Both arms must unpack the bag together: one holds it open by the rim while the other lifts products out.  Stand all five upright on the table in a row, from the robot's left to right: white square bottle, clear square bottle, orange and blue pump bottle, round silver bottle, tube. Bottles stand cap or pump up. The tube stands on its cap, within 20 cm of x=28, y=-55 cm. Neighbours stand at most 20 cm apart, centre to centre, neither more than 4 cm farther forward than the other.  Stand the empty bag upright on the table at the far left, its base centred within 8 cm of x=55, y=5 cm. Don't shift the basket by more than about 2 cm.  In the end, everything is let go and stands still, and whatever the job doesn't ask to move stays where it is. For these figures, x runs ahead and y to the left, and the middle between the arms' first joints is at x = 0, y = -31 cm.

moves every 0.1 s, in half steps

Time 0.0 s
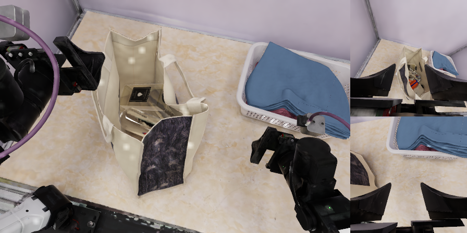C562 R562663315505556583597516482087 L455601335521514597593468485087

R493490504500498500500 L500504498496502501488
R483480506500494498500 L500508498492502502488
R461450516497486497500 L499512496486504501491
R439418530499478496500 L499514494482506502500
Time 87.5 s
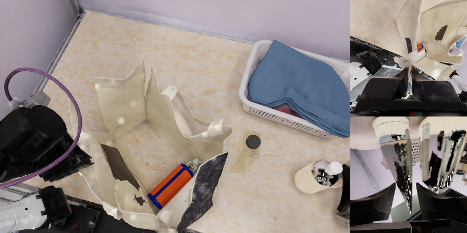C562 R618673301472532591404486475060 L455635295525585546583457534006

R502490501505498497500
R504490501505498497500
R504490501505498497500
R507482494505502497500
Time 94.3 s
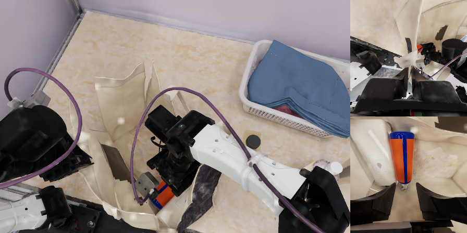C562 R504682298483598486430498572060 L455635295525585546583457534006

R505548486
R495544497
R489540505505496503500
R484540508505494505500
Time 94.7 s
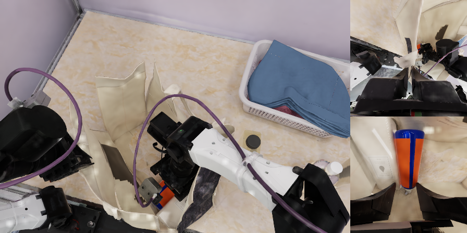C562 R506686296485598484430501572060 L455635295525585546583457534006

R480546511505490505500
R475550517503484505500
R470556522503478505500
R467556525503474505500
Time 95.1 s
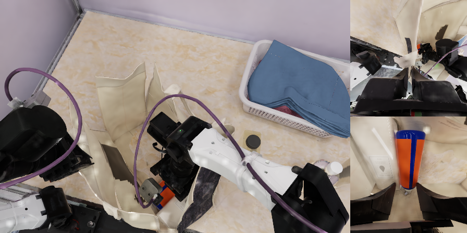C562 R506686296486597483428502569061 L455635295525585546583457534006

R466556529505474505500
R466556529508478506500
R466556529508482506500
R469554531510484508500
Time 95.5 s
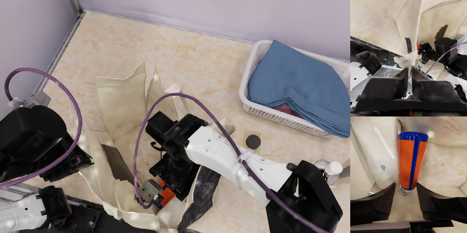C562 R506687295488597480425505566061 L455635295525585546583457534006

R469554531510486508500
R469554531510488508500
R469554531510488508500
R469554531510488508500
R469554531510488508500
R475536523510494508500
R483516515510500508500
R486500512510506508500
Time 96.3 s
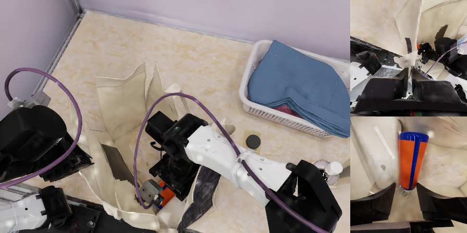C562 R506687295488597480425504565061 L455635295525585546583457534006

R488482511510512508500
R486478512510514508500
R486472512510514506500
R486474512510512506500
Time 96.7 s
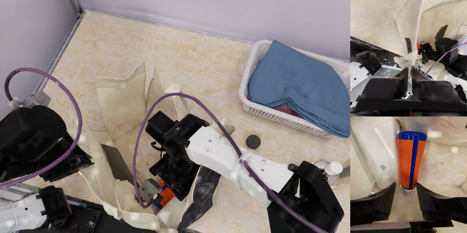C562 R506686296487597481427504568061 L455635295525585546583457534006

R485474512510508508500
R483474513510506508500
R483474513510504508500
R483474513510504508500
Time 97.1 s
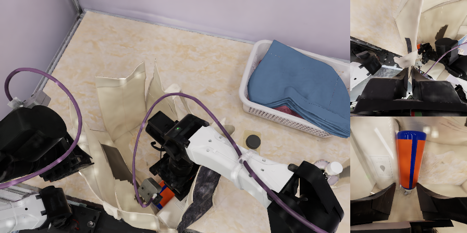C562 R506686296487597481428504569061 L455635295525585546583457534006

R483474513511504510500
R483474513510504508500
R486476510508502508500
R491482506505502505500
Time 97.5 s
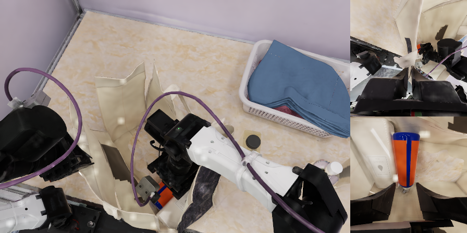C562 R504684297484598485429499570061 L455635295525585546584457534006

R497492503
hold
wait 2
R494508501
R489514505
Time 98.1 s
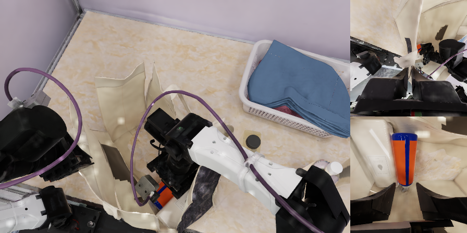C562 R503683297483598486429498571061 L455635295525585546584457534006

R487524505
R491536504
R496548501
R500556500495500495500
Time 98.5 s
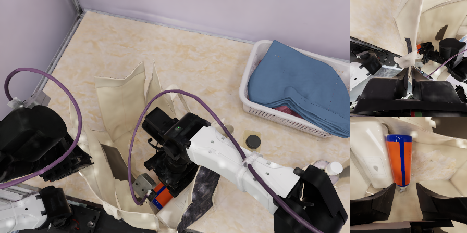C562 R501683299481597488429495571061 L455635295525585546584457534006

R503558497495498495500
R506562492494496493500
R508562492492492492500
R507562494492488492500
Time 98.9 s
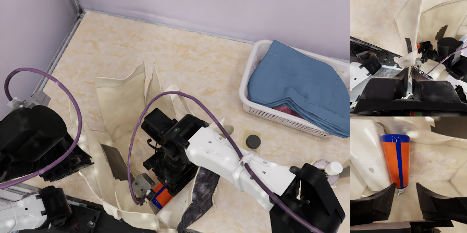C562 R500685299480597489429494571061 L455635295525585546584457534006

R503566497492482492500
R502568500492478492500
R499568502492476492500
R497568505494478493500
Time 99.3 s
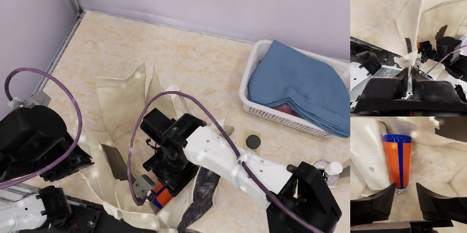C562 R500685299482598487426496567061 L456635295525585546583457534006

R497566505494480493500
R497566505495484495500
R497564505495486495500
R497564505497488497500
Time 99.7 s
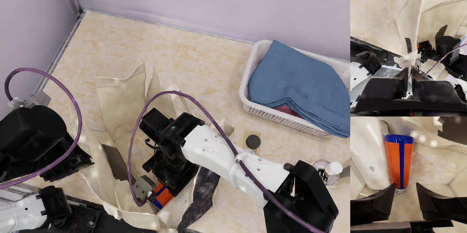C562 R500686299483598486424497565061 L456635295525585546583457534006

R499564504497488497500
R499564504497488497500
R499564504497490497500
R499564504497490497500
R501544504497494497500
R500522502497498497500
R504508499495502497500
R507494496495506497500
R511492493497508497500
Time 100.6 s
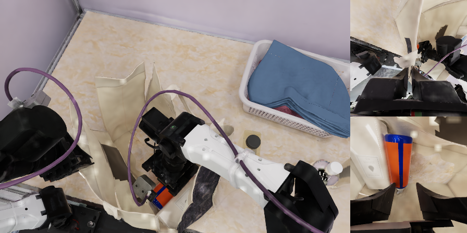C562 R500685300483598487425496566061 L455635295525585546583457534006

R514494488497510497500
R519498485495510495500
R520500482495510495500
R524506480495508495500
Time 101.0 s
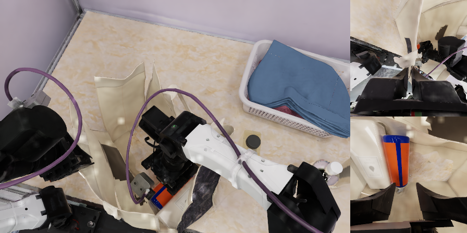C562 R500683300482598488428495569061 L455635295525585546583457534006

R524512480495506495500
R522518480495504495500
R517516485495502497500
R514514488
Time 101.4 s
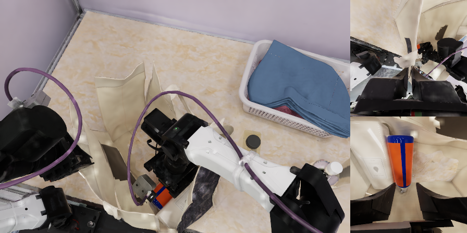C562 R501684298483598487429497570061 L455635295525585546583457534006

R512512491
R510510491
R512510491
R512510491
R510508491
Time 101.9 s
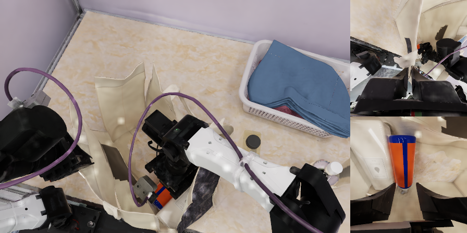C562 R502685297484598486429498570061 L455635295525585546583457534006

R505504497
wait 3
R496502501
R495504503
R493510504
R493514504
R495520503
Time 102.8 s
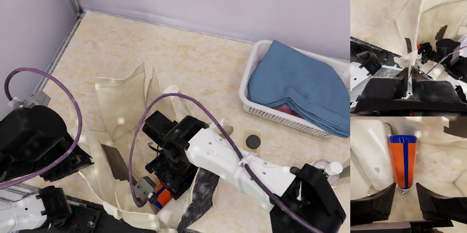C562 R502685297483598486429498570061 L455635295525585546583457534006

R496526501
R498532500
R498534500
R496528501
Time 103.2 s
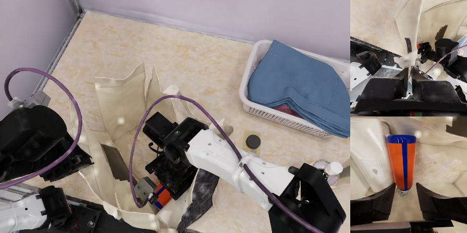C562 R502687297482598487429496570061 L455635295525585546583457534006

R497532503497496497500
R495534503497494497500
R496536501495494495500
R497540503495492495500
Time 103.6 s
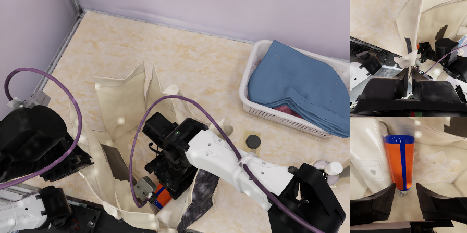C562 R502687298482598488429496570061 L455635295525585546583457534006

R495544503495488495500
R493542506495488495500
R490540509497484497500
R486540512497482497500
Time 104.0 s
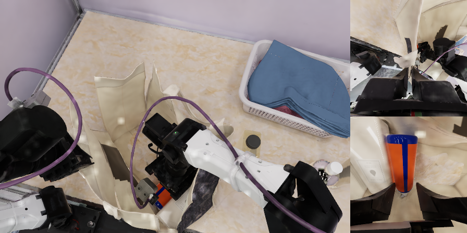C562 R502689298484598486427497568061 L455635295525585546583457534006

R485538514498480499500
R484534517498482499500
R483526515500484500500
R485518514500488500500
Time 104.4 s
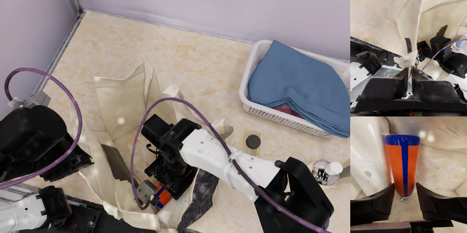C562 R501692298485598484423499564061 L455635295525585546583457534006

R486516512500492500500
R488514511500492500500
R488516511500494500500
R488516511500494500500
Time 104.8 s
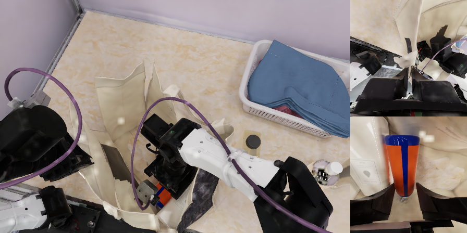C562 R501692299485598484422498563061 L455635295525585546583457534006

R490514509
R495512505
R499506502
hold
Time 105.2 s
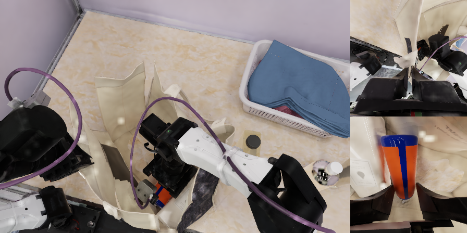C562 R500694299486598484421499561061 L455635295525585546583457534006

hold
hold
R500502500500498500460
R500502500500494500460
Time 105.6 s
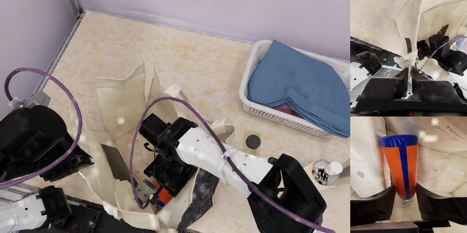C562 R500694300486598484420498561054 L455635295525585546583457534006

R500500500500494500460
R500502500500492500460
R502502500498494499460
hold
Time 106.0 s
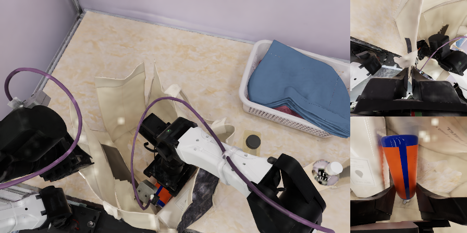C562 R500694300486598484419498558054 L455635295525585546583457534006

R500488500
R499476502
R496464507
R492452510
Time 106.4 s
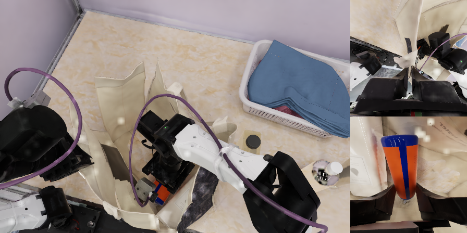C562 R498693302486598483418498557054 L455635295525585546583457534006

R497454503
R503462495
R511474487
R513478484
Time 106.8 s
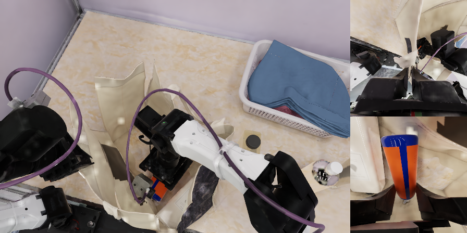C562 R497690303486598484418497557054 L455635295525585546583457534006

R511478487
R508478490
R503480495
R498480500
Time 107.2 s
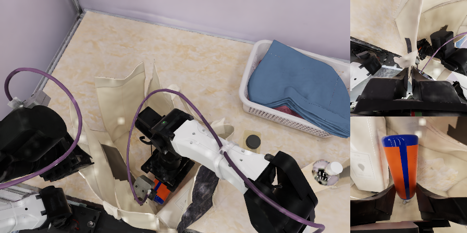C562 R499690302488598481418501557054 L455635295525585547583457534006

R497482503
R497484503503500505490
R496486501
R496488501
